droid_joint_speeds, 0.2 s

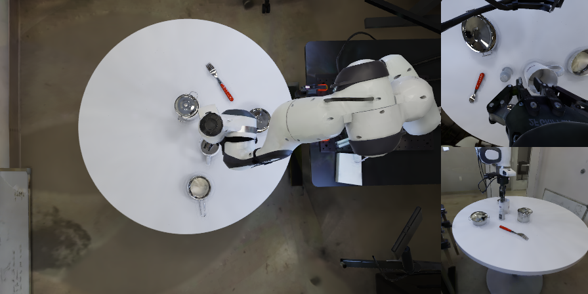R joints 29 31 -21 -120 17 146 26, 569 79 109, -2 -1 -100, 48 87 -2, 36. Camera 548 218 1430, 0 -7 -100, -100 2 0

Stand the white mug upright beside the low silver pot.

[-0.08, 0.09, 0.08, 0.02, 0.06, 0.09, -0.06, 0.59]
